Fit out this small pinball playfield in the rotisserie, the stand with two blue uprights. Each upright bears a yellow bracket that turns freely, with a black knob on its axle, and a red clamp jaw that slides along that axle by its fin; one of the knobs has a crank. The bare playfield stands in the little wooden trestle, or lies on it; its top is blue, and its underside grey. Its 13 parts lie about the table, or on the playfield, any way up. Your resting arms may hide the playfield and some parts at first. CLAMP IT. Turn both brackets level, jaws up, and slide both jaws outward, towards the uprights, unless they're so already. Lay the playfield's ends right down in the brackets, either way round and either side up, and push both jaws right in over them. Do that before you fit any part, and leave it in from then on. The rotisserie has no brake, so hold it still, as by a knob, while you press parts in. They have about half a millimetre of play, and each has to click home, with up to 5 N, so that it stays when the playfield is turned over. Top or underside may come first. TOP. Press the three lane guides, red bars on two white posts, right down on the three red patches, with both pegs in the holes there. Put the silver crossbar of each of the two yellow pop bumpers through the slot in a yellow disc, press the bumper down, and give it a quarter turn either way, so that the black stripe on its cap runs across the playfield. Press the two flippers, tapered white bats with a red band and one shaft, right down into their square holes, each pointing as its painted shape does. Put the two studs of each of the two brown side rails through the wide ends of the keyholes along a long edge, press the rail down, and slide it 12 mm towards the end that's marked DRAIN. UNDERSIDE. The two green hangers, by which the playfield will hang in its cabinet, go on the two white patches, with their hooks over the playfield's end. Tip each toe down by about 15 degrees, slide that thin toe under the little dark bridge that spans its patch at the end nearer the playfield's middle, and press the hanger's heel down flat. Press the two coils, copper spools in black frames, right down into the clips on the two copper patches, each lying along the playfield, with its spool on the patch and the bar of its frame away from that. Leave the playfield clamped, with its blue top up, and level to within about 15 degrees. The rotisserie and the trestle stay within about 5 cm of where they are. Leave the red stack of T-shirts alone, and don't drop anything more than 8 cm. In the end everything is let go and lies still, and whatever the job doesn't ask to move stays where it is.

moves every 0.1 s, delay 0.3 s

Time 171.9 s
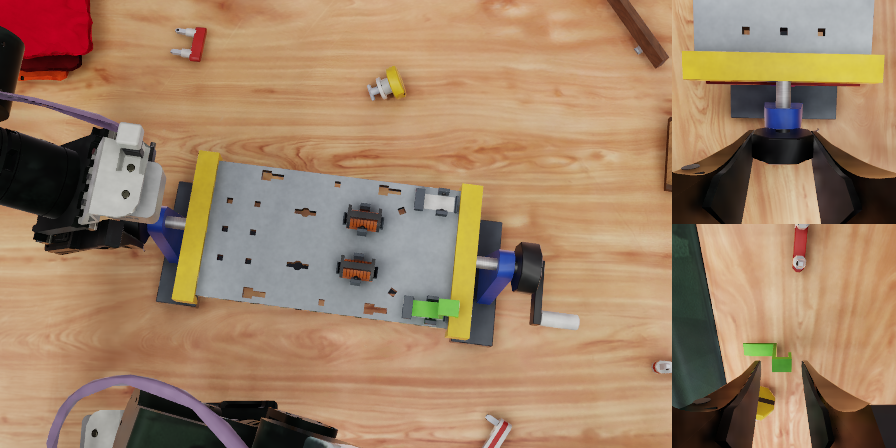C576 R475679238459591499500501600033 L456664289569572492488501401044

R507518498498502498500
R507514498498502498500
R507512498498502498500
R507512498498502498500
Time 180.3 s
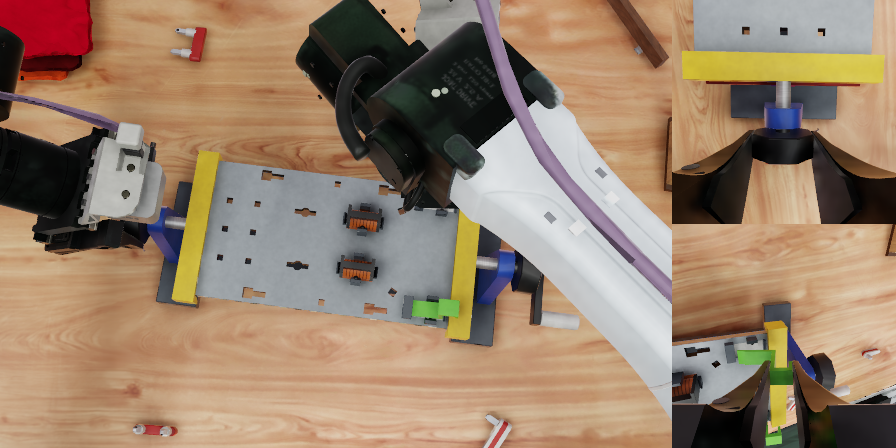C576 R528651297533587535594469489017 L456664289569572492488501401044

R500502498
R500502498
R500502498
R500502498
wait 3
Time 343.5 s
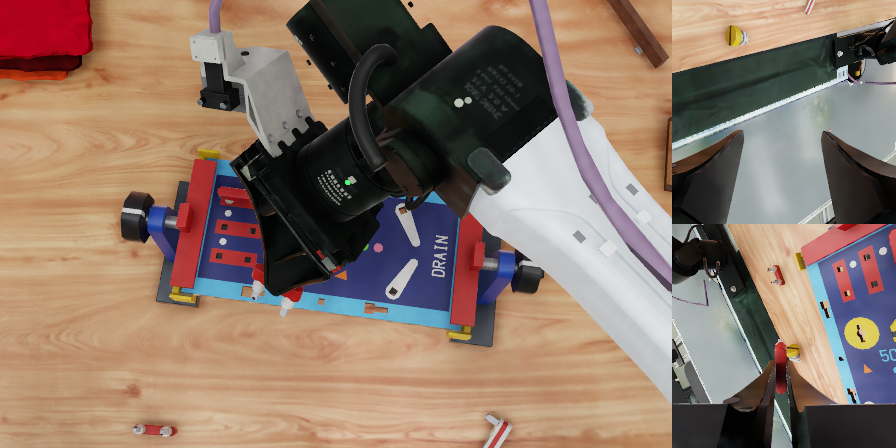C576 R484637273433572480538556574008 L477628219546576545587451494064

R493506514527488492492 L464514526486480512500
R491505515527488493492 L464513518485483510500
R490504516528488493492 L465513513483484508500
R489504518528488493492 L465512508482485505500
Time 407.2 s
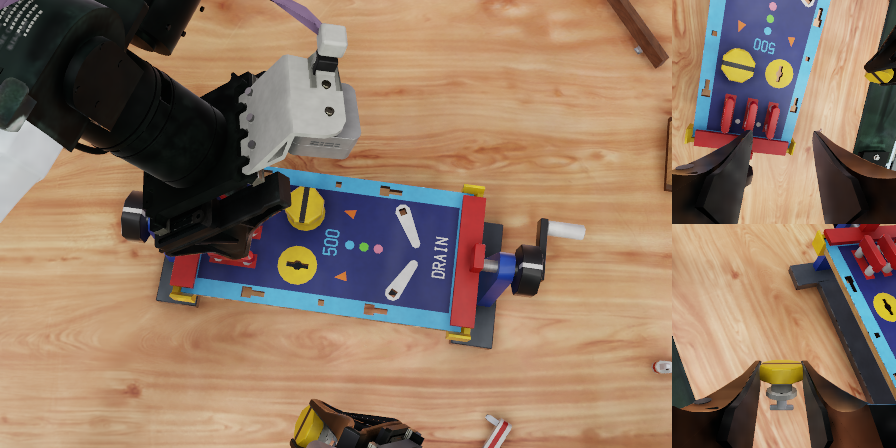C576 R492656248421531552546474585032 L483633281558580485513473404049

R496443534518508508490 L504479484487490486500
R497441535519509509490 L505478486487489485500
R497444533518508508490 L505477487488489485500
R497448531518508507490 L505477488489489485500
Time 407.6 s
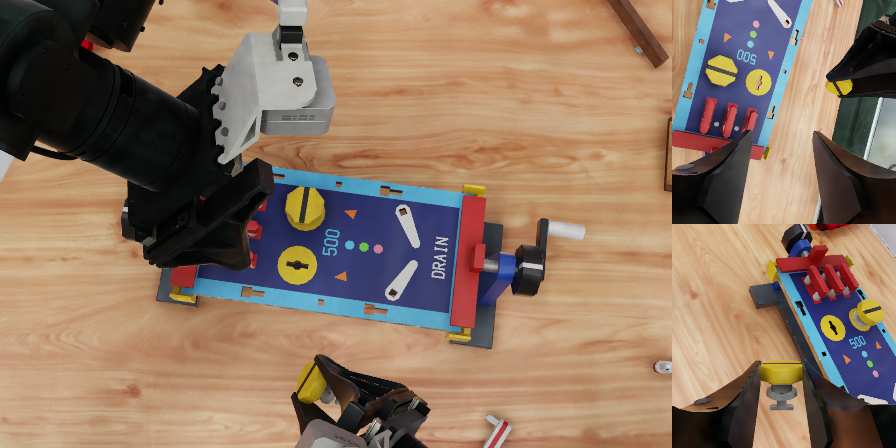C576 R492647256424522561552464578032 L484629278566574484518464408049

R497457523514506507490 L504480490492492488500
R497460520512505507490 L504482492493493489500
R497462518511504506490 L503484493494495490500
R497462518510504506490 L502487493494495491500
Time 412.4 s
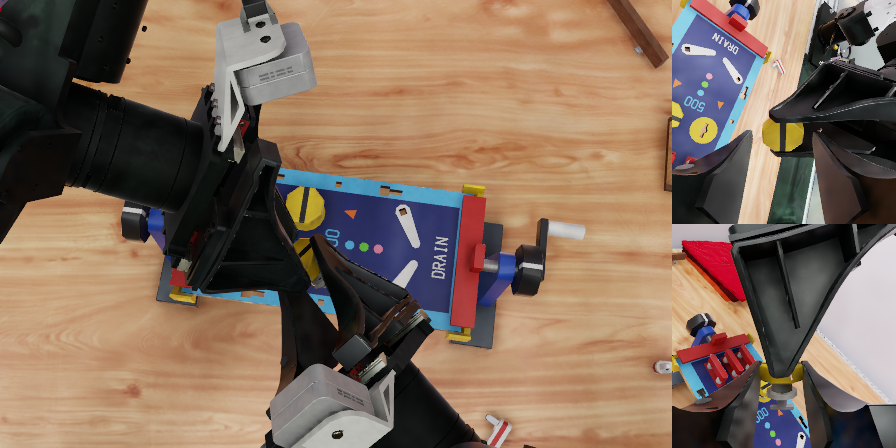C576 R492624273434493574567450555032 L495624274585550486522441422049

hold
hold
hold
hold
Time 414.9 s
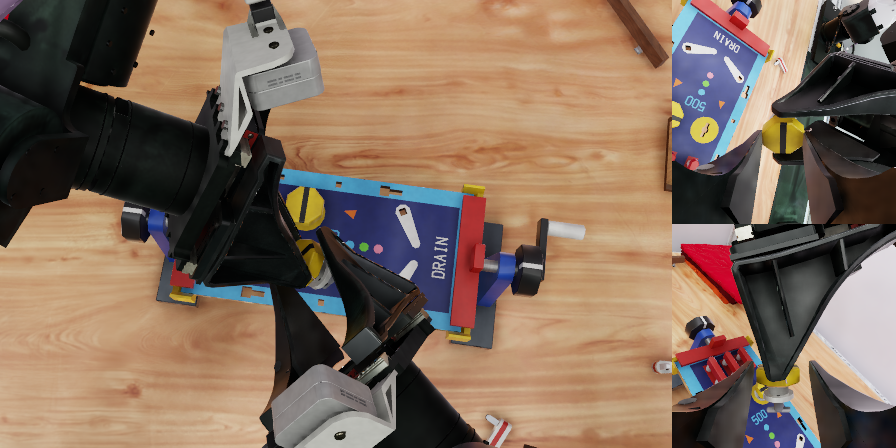C576 R492623273434492574567450555045 L495624273585551486522442422032

R527504465498501496500
R525501466497502494500
R521501469497503492500
R521500473497503490500 L500502500503503503490
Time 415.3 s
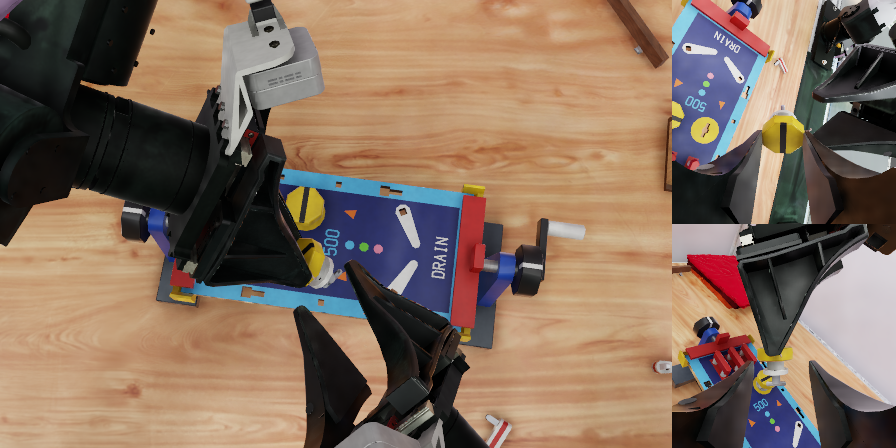C576 R498619264433486573569453555045 L495624273585551486522442422032

R521498476498504489500 L500505501507505506490
R522492477498504488500 L499507502510508509490
R517491484499504490500 L498509500508507508490
R521489487499504491500 L496510499509507510490
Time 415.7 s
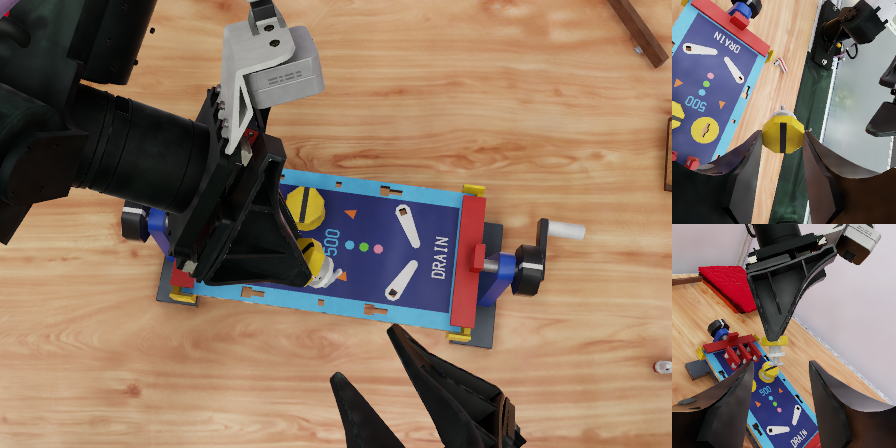C576 R505612252432487572568454557045 L495624274583554486522445420032

R526492488499505490500 L495512499509508511490
R531489484499504489500 L495511500511509512490
R524493487500503490500 L496510500509507509490
R530496490500502486500 L494513501511509512490
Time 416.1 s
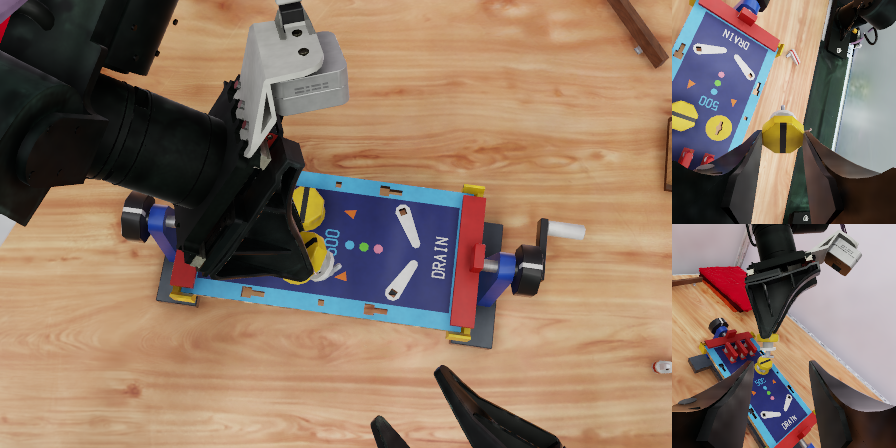C576 R511605248433487573570454555045 L495625275579560485521452415032

R534503490500501481500 L493514501513510514490
R526509491500500480500 L494511502511509512490
R513523492500497476518 L494513502513510514490
R500541495500497471518 L491514503514511515490
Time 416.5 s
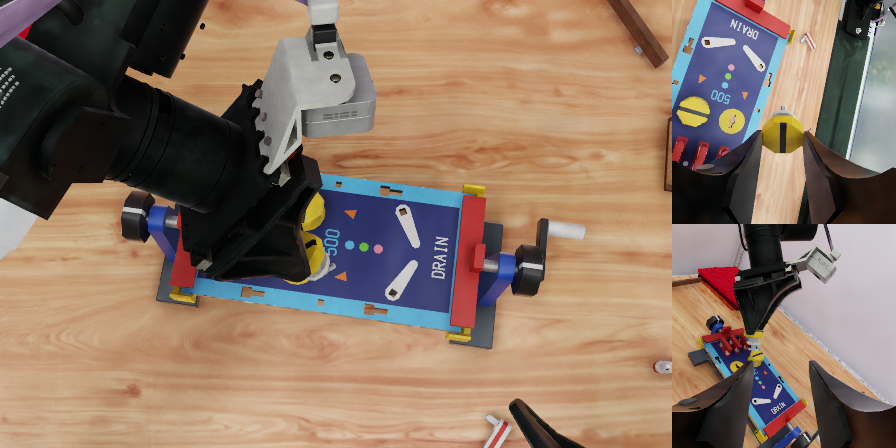C576 R521597242431490572567453558045 L495628275570570486517464408032

R495556495498496465514 L492515504517513517490
R496561496495495464500 L492516504518515519490
R503561503493495465500 L491516505519515520490
R511560510491496466500 L490516507519515520490
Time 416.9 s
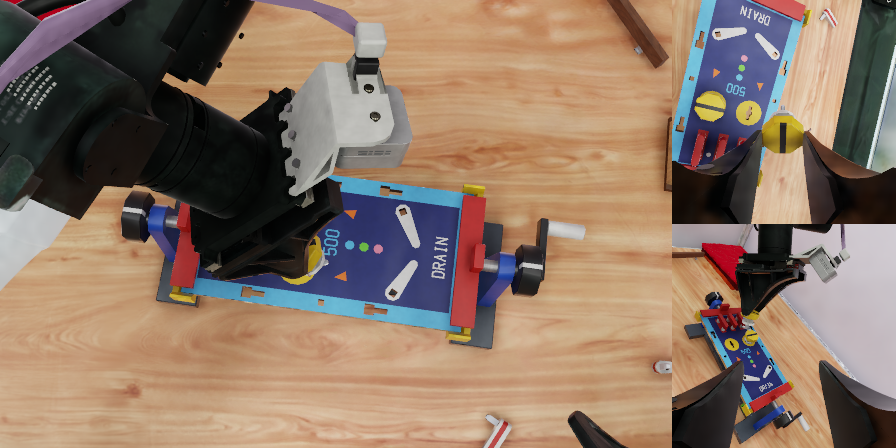C576 R523602241428501570557443559063 L494630276561578488512476404032

R519553518490497469500 L489515507518513519490
R523546521490496472500 L489515508517512517490
R522539520490494476500 L490513508515510515490
R525533517491491480500 L491518508511508512490
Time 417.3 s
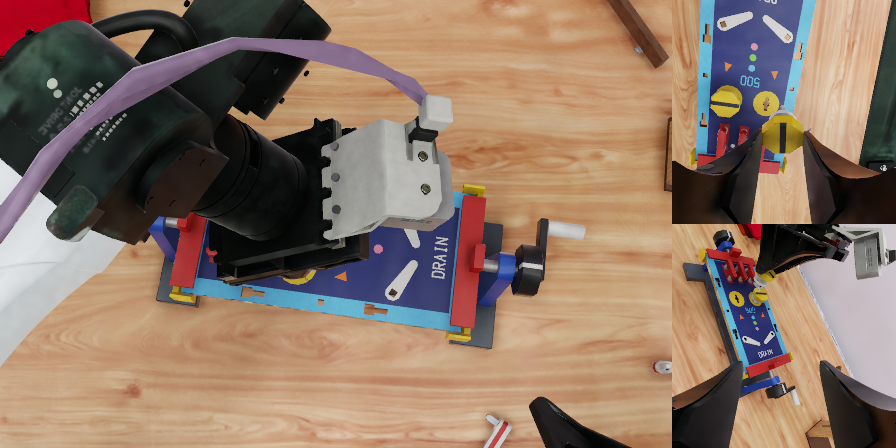C576 R525616245432525569538432562063 L494634276546589493500493400032

R527529513492488483500 L493525507508505510490
R529528512492487485500 L494531506506504508490
R518525504493486487500 L497524506505503505490
R512531503494483490500 L500519507504502504490
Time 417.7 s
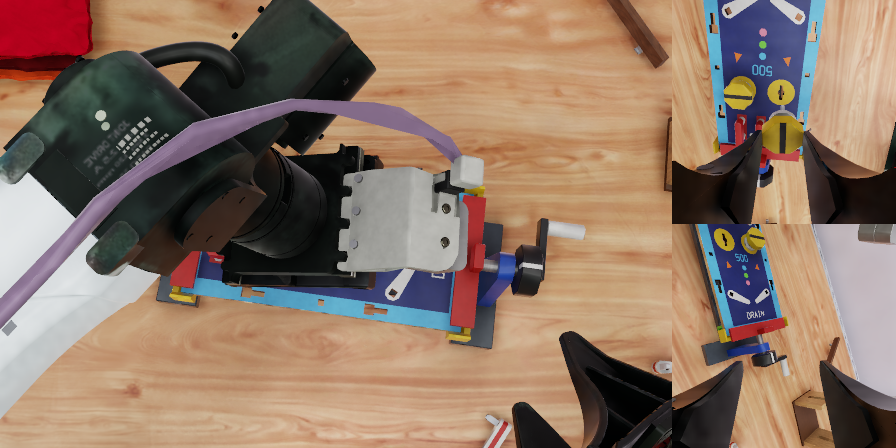C576 R537624257442541570530430565063 L492639277534594499491502400032

R510535505496482493500 L501517507502502503490
R516539511498484495500 L501521505500501504490
R505544513498485496500 L500521503499501504490
R485543512499482499500 L499517502500501504490
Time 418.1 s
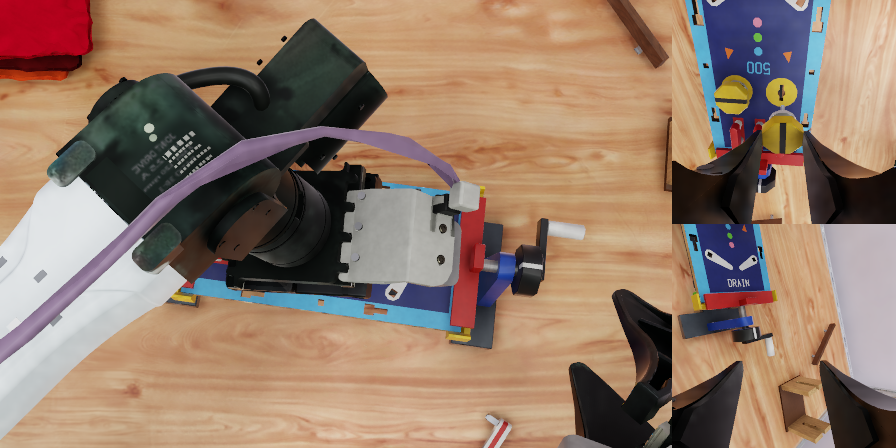C576 R547629263444547568523429567063 L491643278531595500490503401032

R475543512499483500500 L498511501
R479536512499488500500 L498507501
R485532510499492500500 L498507501
R489526508500494501500 L498507500
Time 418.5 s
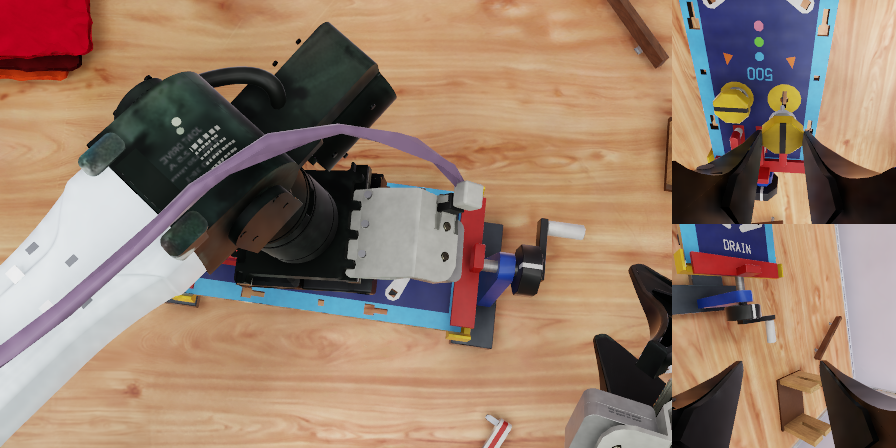C576 R548639267441549564515429569063 L492647279529596498489502401032

R491527505499495501500 L498505500
R492527503498496501500 L499502500
R494525502497497500500
R495523500497498500500
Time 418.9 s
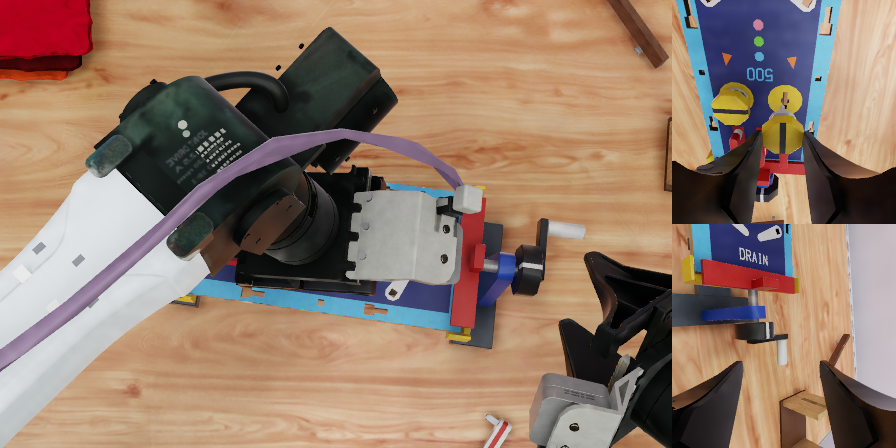C576 R545647271438549561511428568063 L491649278527596499489502401032

R495522499496498500500
R495522498496498500500 L500498500
R496523498495498500500 L500498499
R497524498495498499500 L500498499
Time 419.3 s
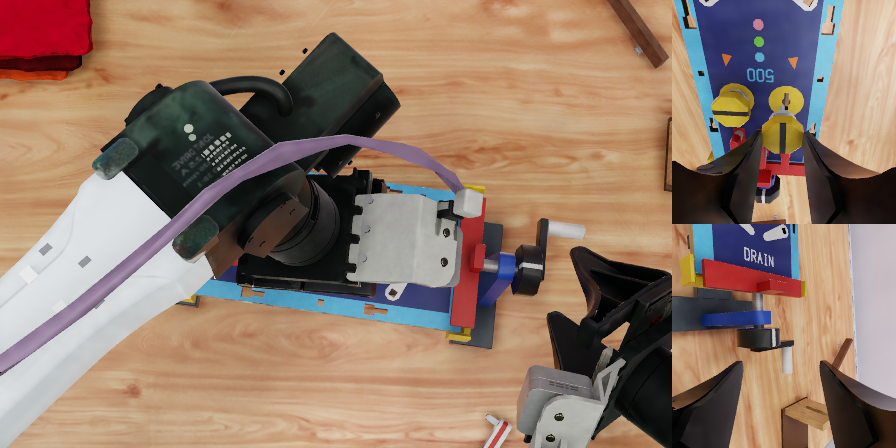C576 R544650272438548562511427567063 L491649279527596499488503401032

R497522497495498499500 L500498499
R497519496495498500500 L500498499
R497516495496498500500
R498515494495498500500
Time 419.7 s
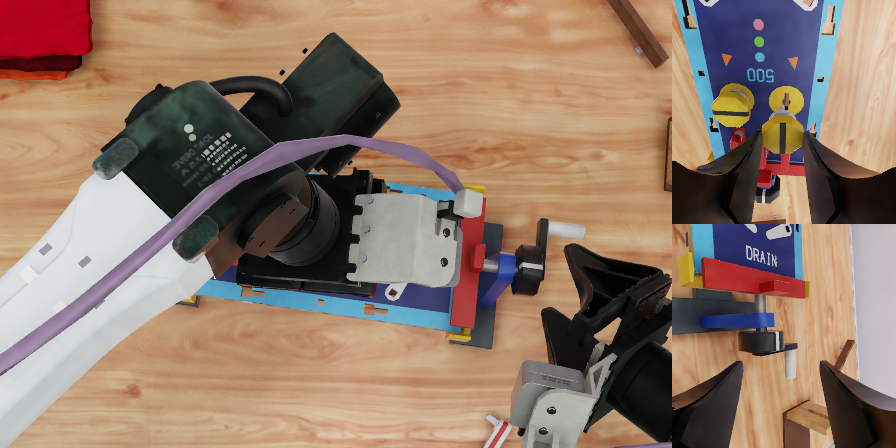C576 R544652273438548562511427568063 L491649279527596499488503401032

R497516493495498500500
R498516493495498499500
R497515493495498500500
R498510495496499500500
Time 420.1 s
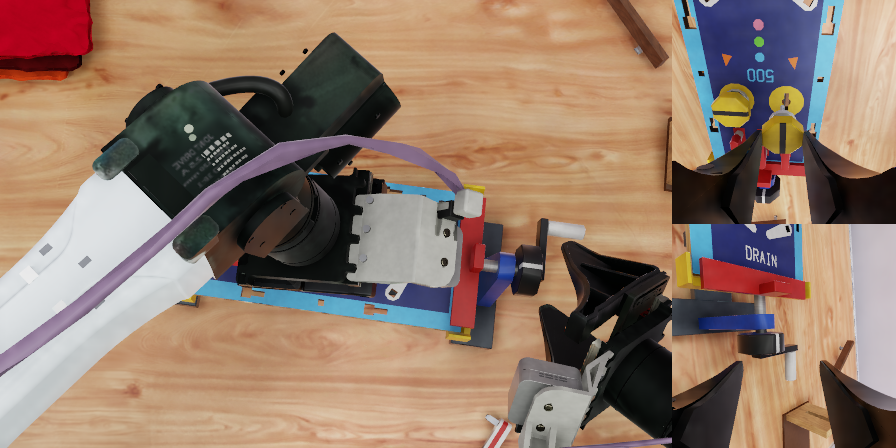C576 R544653273438548562511427568063 L491649279527596499488503401032

R498505497
R498502498
R499501498
R499501498
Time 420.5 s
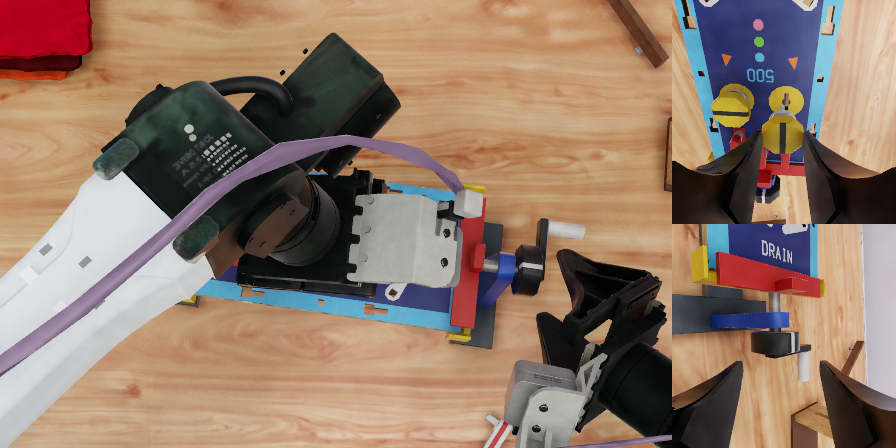C576 R544656273437550560510429570063 L491649279527596499488503401032

hold
hold
hold
hold
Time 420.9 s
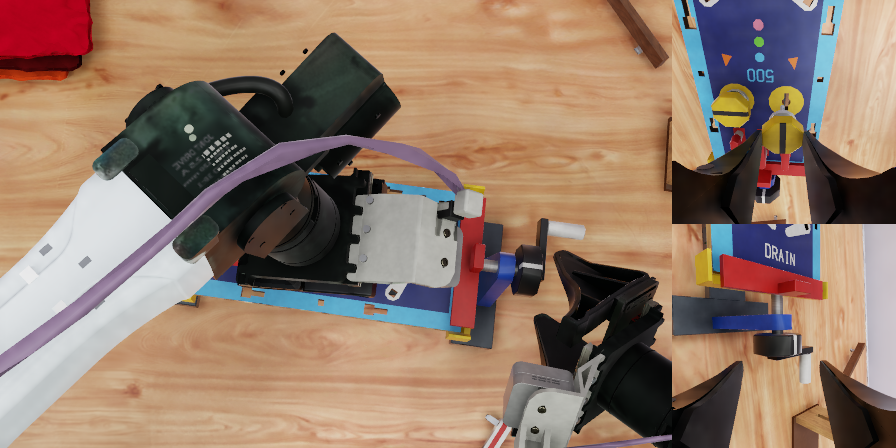C576 R543656272437550559509429570063 L491649279527596499488503401032

hold
hold
hold
R497504505 L501501499
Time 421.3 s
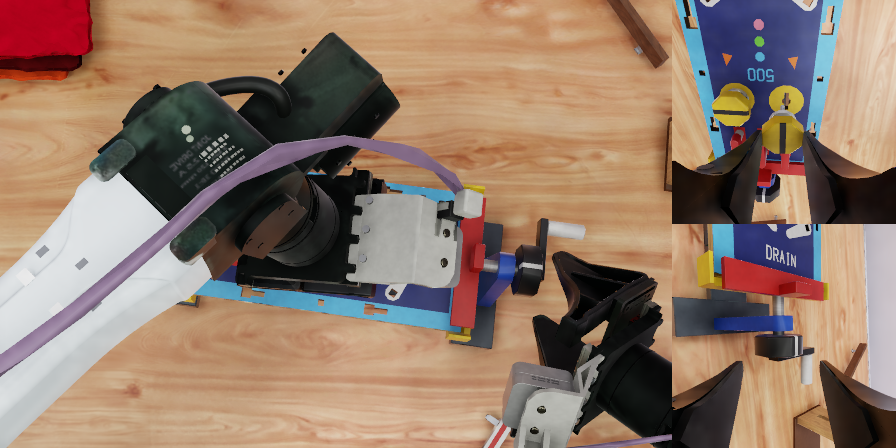C576 R543656272437550559510430570063 L491648279527596500488503401032

R493508509 L501503499499501501490
R490510512 L502504498
R492507513 L502504498
R495500515505502500500 L502505499
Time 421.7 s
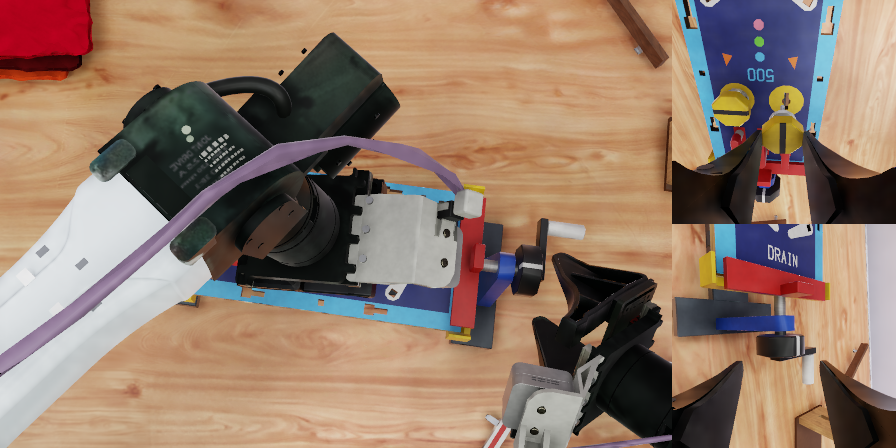C576 R542659272436552557509432572063 L491648279527596499488503401032

R496497514505502501500 L502505499498500501490
R496498514505502500500 L502506500
R495498514504502500500 L502506500
R495498514505502500500 L502507499498501501490
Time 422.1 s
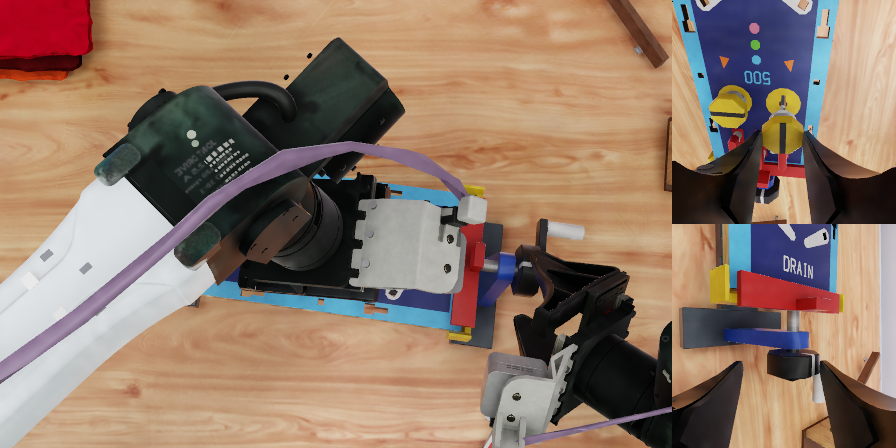C576 R540661273436553556508432573063 L492648278527596499487503401032

R497497513505502501500 L503508499
R498495511505503501500 L502508499
R500495509504503501500 L502507500
R501494507504502500500 L502508500
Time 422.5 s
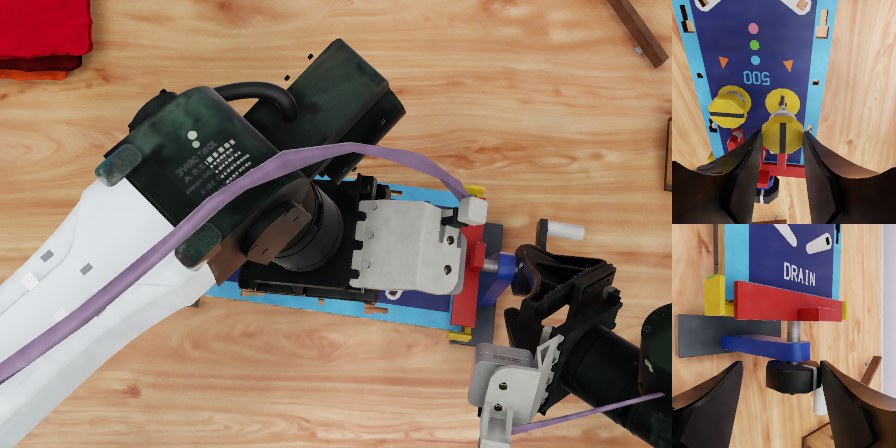C576 R538663275436553555507433574063 L492649278527596499487503401032

R502495507504502500500 L502508500
R502495507504502500500 L502507500
R502495507504502500500 L502507500
R502496506503502500500 L501507500
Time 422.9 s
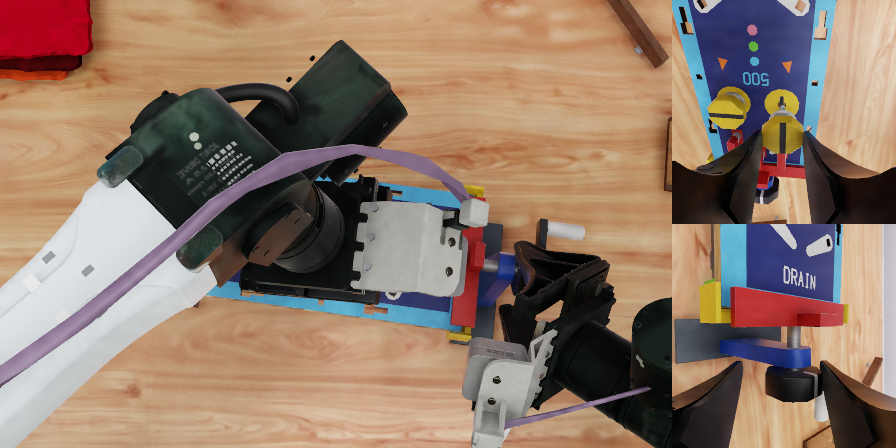C576 R537663276436553556508432573063 L492648278527596499487503401032

R502498504 L501507500
R501499502 L501506500
L501503500
hold
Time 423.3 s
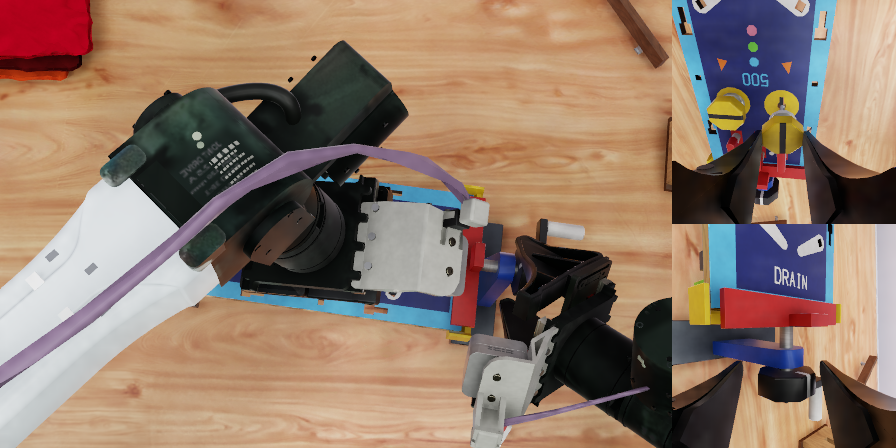C576 R537662277437551558509431572063 L492649278526596498487502401032

hold
hold
R500501499500500500460 L500500503497500502490
R500501500500500500460 L500499506493499504490
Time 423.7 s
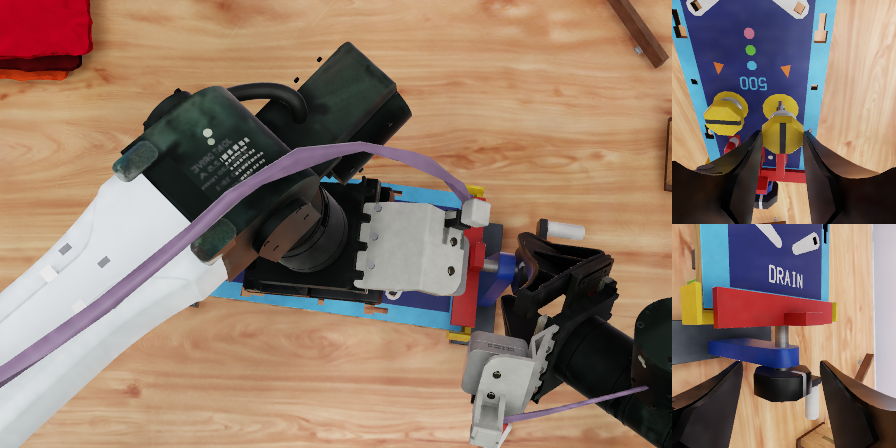C576 R538662278437551559509430571063 L492650278526597497487501401032

R500500500500500500460 L500499506494499504490
R500501500499500500460 L498498502495500503490
R500500500499500500460 L492497497497500502490
R500500500499500500460 L493494498
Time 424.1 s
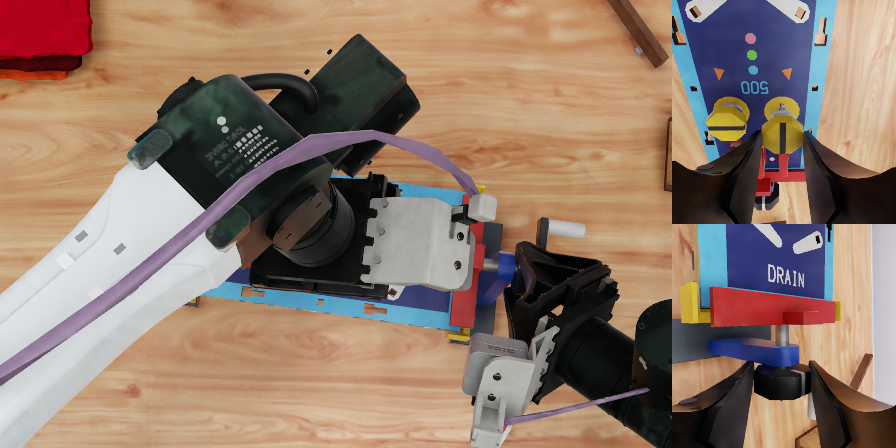C576 R538662277437551559509430571045 L495651279524597493486496401032

L495494501
L496494502
L496494503
L498494502
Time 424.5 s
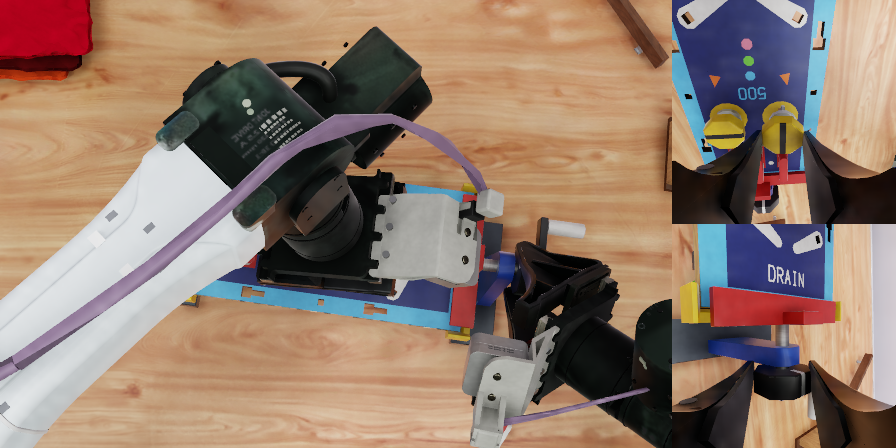C576 R538662277437551559509430570045 L494652278522597490486493401032

L499495501
L500496500
L500497500
L500497500
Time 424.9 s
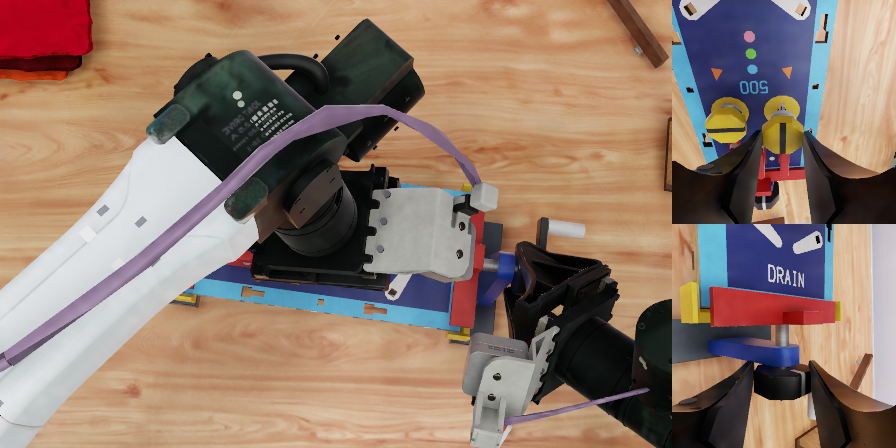C576 R538662277437551559509430570045 L493651279522597490486493401032

L500498500
L500498500
L500498500
L500498500
L500498500
hold
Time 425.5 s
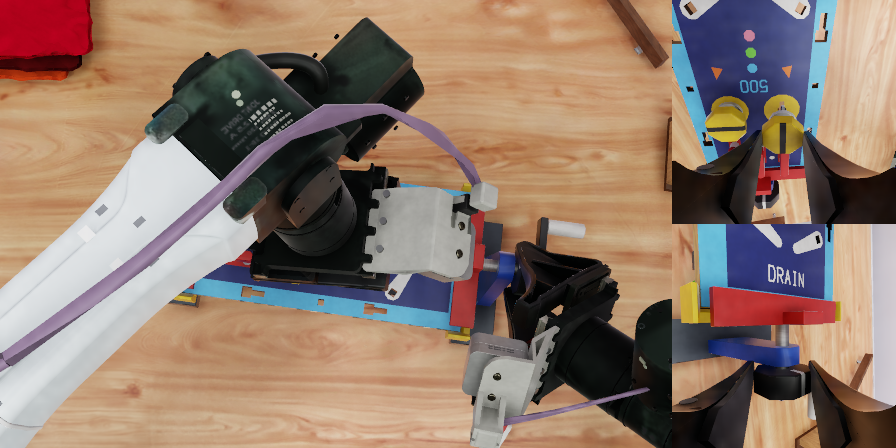C576 R538662278437551559509430571045 L493651279522597490486493401032

hold
hold
hold
hold
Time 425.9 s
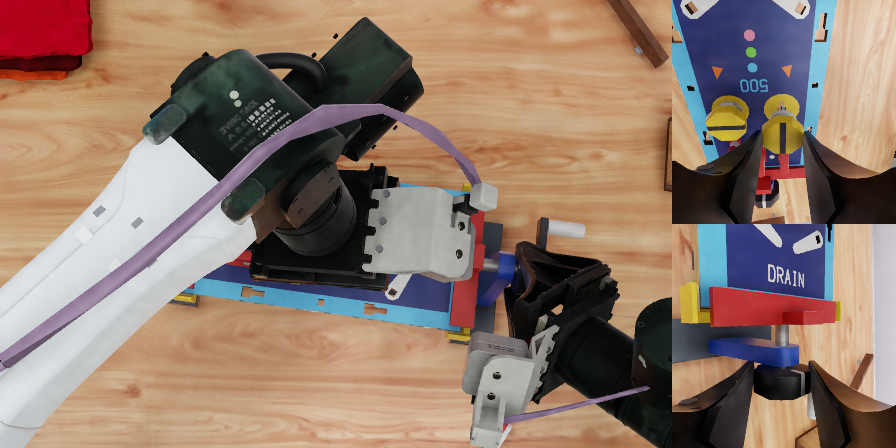C576 R538662278437551559509430571044 L493650278523597491486494401032

hold
L501502498504500500490
L500502497508500499490
L500503497508500499490
L501501501507500500490
L505502505505499500490
L504506505503499502490
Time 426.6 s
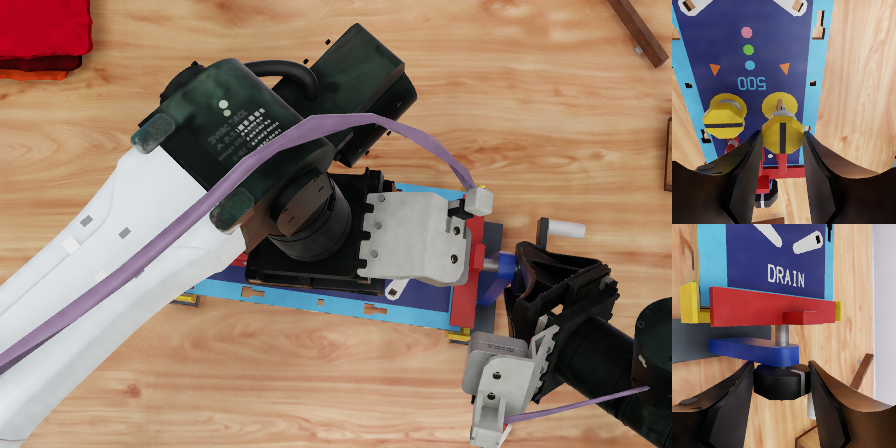C576 R538662278437551558509430571044 L491650277524597493486496401032

L502507504503499502490
L502507503502499503490
L502507502502499502490
L501506501
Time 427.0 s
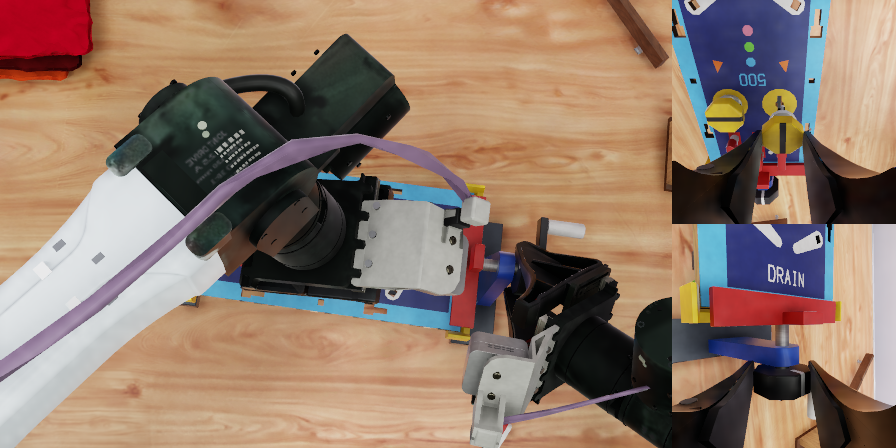C576 R538662278437551558509430571044 L492649278526597497485500401032

L500506501
L499505500
L499504500
L499504499
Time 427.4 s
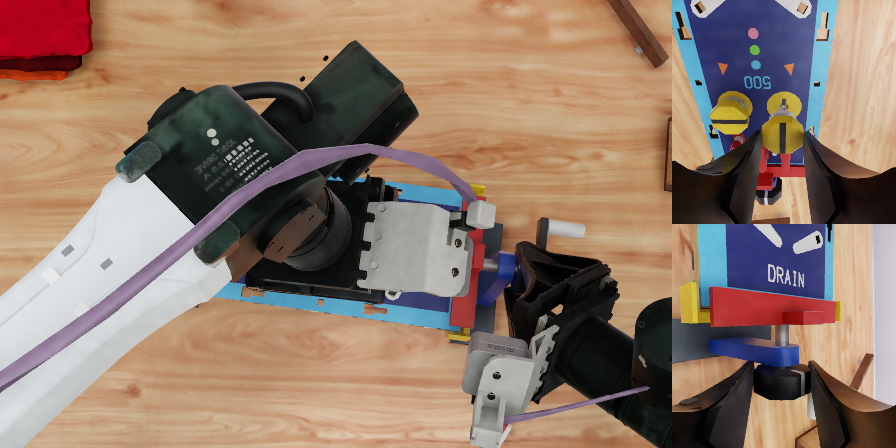C576 R538662278437551558509430571044 L493650278525597499486503401032

L500502499
hold
hold
L500503500498500501490
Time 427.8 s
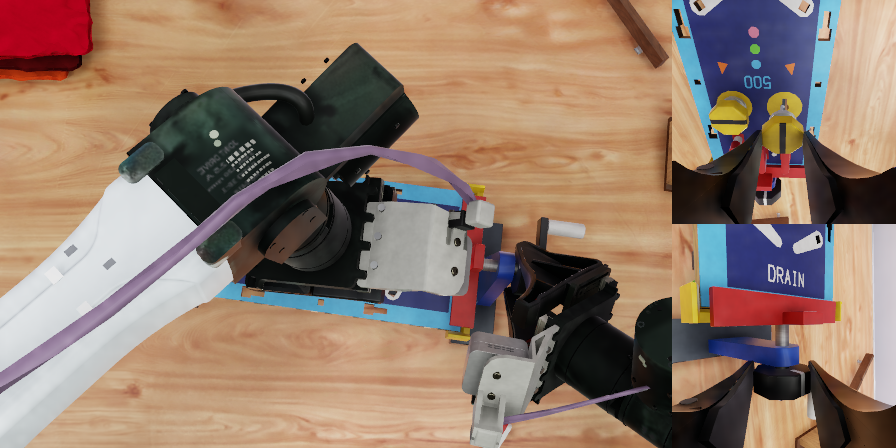C576 R538662278437551558509430571044 L492651278524597499486502401032

L500505500
L500506500
L500506500498500502490
L500505500
L500506500
L500507500498500502490
L500508500497500502490
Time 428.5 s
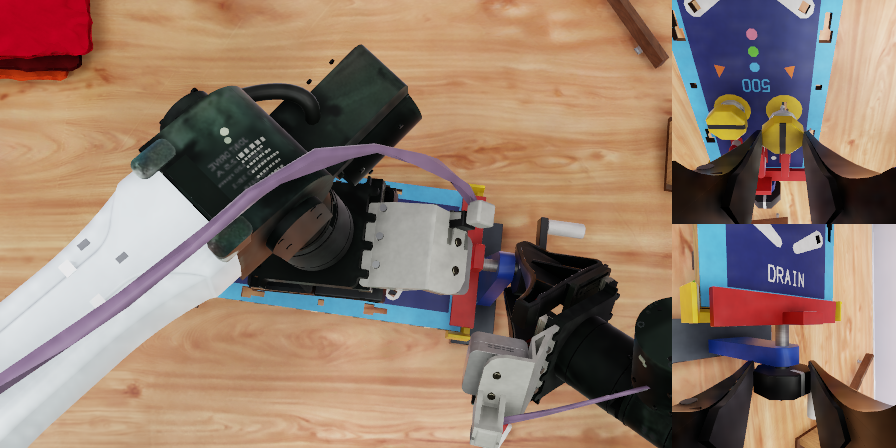C576 R538662278437551558509430571044 L493652278522597497486501401032

L500507500497500502490
L500507500498500502490
L500505500
hold
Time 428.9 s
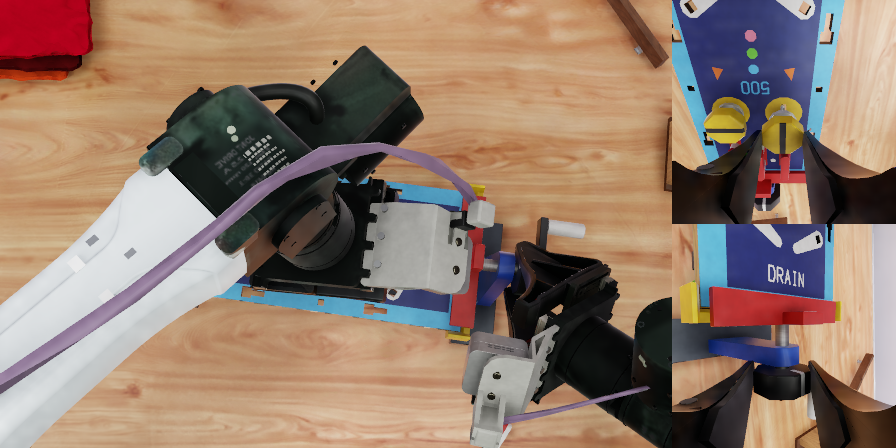C576 R538662278437551558509430571044 L493654278521598496487499401032

L500497500
L500497500
L500497500
L500497500
